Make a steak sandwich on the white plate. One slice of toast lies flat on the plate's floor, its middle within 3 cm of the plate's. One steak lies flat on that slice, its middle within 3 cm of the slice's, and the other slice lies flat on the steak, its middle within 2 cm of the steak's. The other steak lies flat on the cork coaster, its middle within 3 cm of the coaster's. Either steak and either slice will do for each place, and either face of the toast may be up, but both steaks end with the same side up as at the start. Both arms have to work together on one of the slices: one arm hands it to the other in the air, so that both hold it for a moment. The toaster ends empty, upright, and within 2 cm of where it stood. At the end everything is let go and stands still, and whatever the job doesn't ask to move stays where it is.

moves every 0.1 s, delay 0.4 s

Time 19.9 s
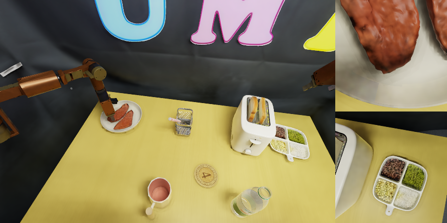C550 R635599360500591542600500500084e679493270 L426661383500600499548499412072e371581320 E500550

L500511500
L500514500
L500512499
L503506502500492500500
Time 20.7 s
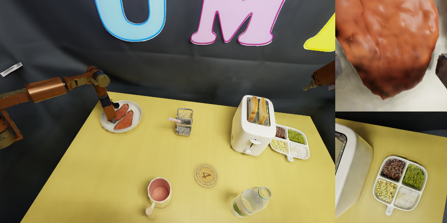C550 R635599360500591542600500500084e679493270 L426670384500600499550499414066e374585319 E500550

L509500506500482499500
L505501503500490500481
L502501500500498500481
L500501500500500500490
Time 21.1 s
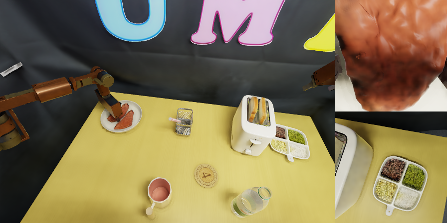C550 R635599360500591542600500500084e679493270 L429671386500600500574500432066e378585320 E500550

L500501500500500500491
L501485500500500500492
L501470500500500500492
L513461491
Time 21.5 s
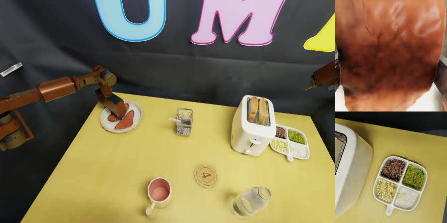C550 R635599360500591542600500500084e679493270 L431671387500600500579500439056e380585320 E500550

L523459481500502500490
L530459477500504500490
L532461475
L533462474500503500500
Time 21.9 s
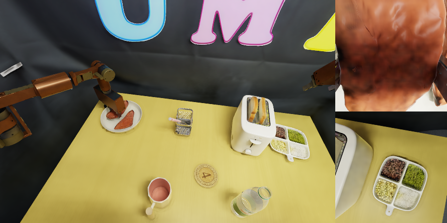C550 R635599360500591542600500500084e679493270 L431663386499600500580500439056e379582321 E500550

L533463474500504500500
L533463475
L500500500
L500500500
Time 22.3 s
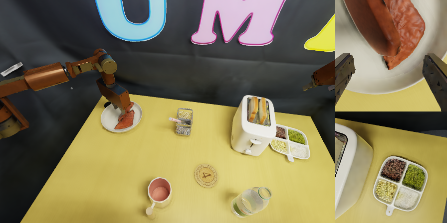C550 R635599360500591542600500500084e679493270 L443647377499600499577500437047e379576323 E500550

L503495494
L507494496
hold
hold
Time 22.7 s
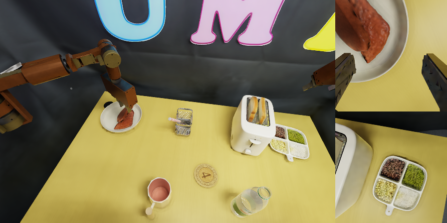C550 R635599360500591542600500500084e679493270 L451638371500600500576500434046e382572325 E500550

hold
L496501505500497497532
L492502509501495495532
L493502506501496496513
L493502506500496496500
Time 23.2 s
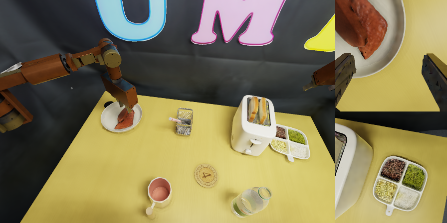C550 R636599360500591542600500500084e679493270 L453636370500600500575500434046e381572325 E500550

L492502508500495494500
L490503509501495494500
L490503509501495494500
L491503509501495494500
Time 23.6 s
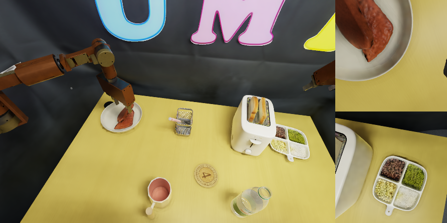C550 R636599360500591542600500500084e679493270 L450637372505600501579496439078e377573324 E500550

L490503510501494493500
L490503510501494493500
L490503510501495494500
L494502506500497496500
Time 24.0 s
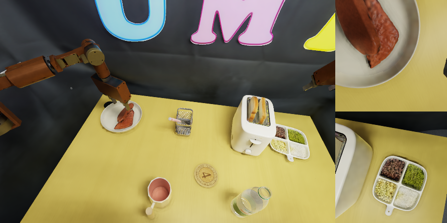C550 R636599360500591542600500500084e679493270 L446638376514599503582490444078e371575322 E500550

L493502506500496496500
L492502508501495494500
L491503508501495494500
L492503507501496495500
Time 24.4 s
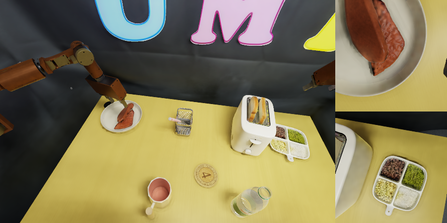C550 R636599360500591542600500500084e679493270 L442639380523597505585483451078e364578319 E500550

L493502507501496496500
L494502506500496496500
L494502506500497496500
L495502505501497496500
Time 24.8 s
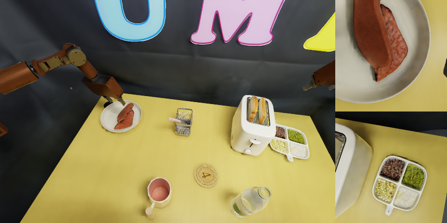C550 R636599360500591542600500500084e679493270 L440639384530595509587476456078e360580316 E500550

L495501504501497497500
L495501504500498497500
L496501504500498497500
L497501503
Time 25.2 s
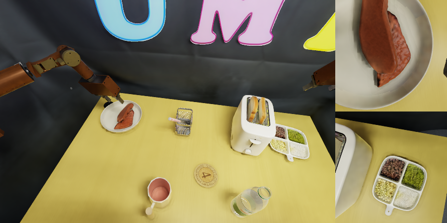C550 R636599360500591542600500500084e679493270 L437640386535593511587472460078e357581315 E500550

L497501503500498498500
L497501503
L497501502500499498500
hold
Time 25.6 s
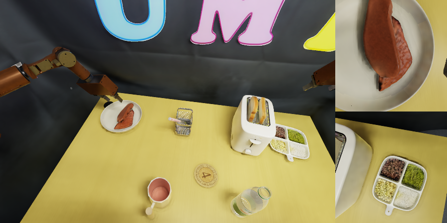C550 R636599360500591542600500500084e679493270 L436640388538592512587469462078e354583313 E500550

L499501501
L499501502501499499500
L499500502
L498501502500499499500
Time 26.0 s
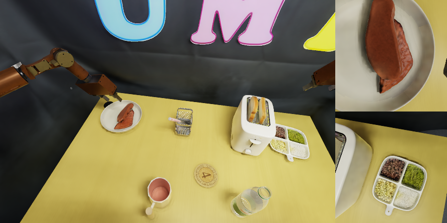C550 R636599360500591542600500500084e679493270 L435641389540591513587466464078e353583312 E500550

L498500502
L498500501500499499500
L498500501
L498501502500499499500
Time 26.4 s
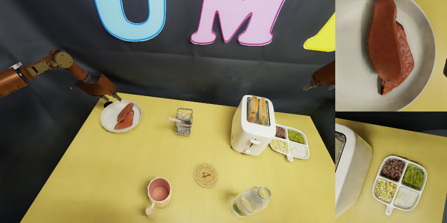C550 R636599360500591542600500500084e679493270 L434641389542590514587465465078e352584312 E500550

L499501502500498498500
L499500501
L498500501
L499501502500499499500
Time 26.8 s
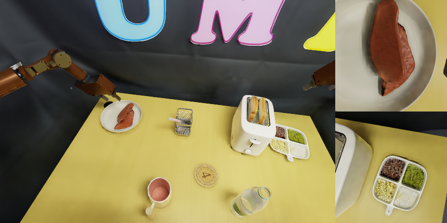C550 R636599360500591542600500500084e679493270 L433641390542589515587465466078e352584311 E500550

hold
hold
hold
hold
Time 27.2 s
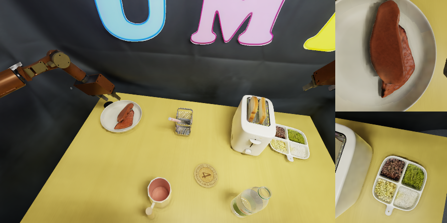C550 R636599360500591542600500500084e679493270 L433641391544589516587463467078e351584311 E500550

hold
L502508498497500501500e506499503
L508527493489500505500e524496513
L514541488482500510500e545491523
L515538488481499512500e556487526
L512524492485498511500e553486521
L507510497491499508500e537489513
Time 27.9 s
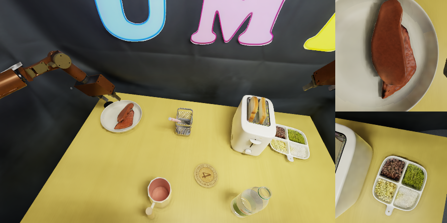C550 R635599360500591542600500500084e679493270 L432645390542590512588463470078e354584312 E500550

L504502500497500503500e516495506
L502500500
hold
hold
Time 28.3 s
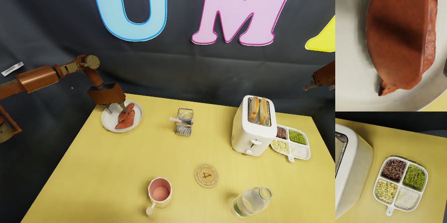C550 R636599360500591542600500500084e679493269 L438659386527596489594472480078e373580321 E500550

hold
hold
L502506500500499500490
L504512499500497501490
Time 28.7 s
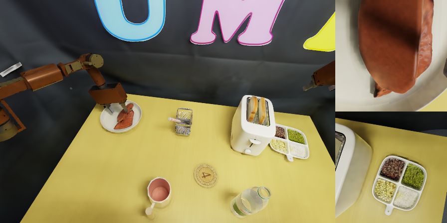C550 R636599360500591542600500500084e679493270 L438659386526596488594472481078e376579322 E500550

L503507499
L502508498
L503512499
L503511499
L502510499
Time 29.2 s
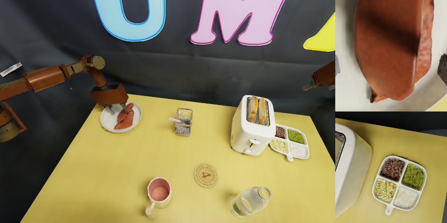C550 R636599360500591542600500500084e679493270 L439662386526596489595472483069e377580322 E500550

L503511498
L502508498
L501505499
L501502500500500500478
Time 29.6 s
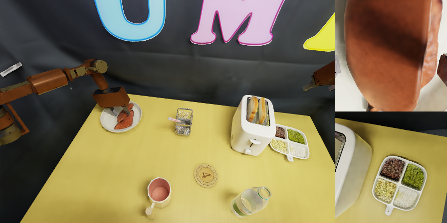C550 R636599360500591542600500500084e679493270 L440665385526596489595472483068e378582321 E500550

L500501500500500500478
L500501500500500500491
L500500500500500500493
L500500500500500499493
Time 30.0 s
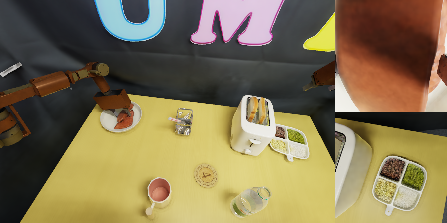C550 R636599360500591542600500500084e679493270 L441668385526596489595472483062e379583321 E500550

L500500500500500500493
L500487500
L499473500
L500464500
L502461500
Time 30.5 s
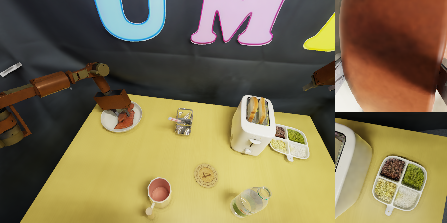C550 R636599360500591542600500500084e679493270 L441668385526596489595472483054e379582321 E500550

L508455497
L513450494
L513456495
L511464496
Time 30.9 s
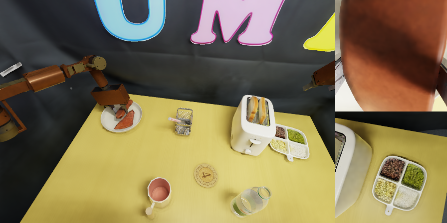C550 R636599360500591542600500500084e679493270 L441656384525596489595473483054e376577322 E500550

L506481497
L502494500
L500500500
hold
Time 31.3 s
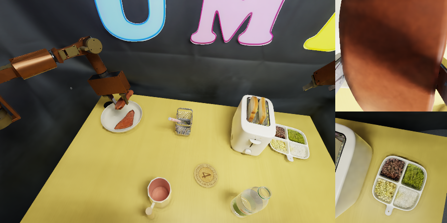C550 R636599360500591542600500500084e679493270 L445640382525596489595473483054e374570324 E500550

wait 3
L506502497500500497490e499505499
L525507487500501491490e494517495
L547510474500500483504e489532489
L562504462500499474500e482545482
L568489454499497468490e476554474
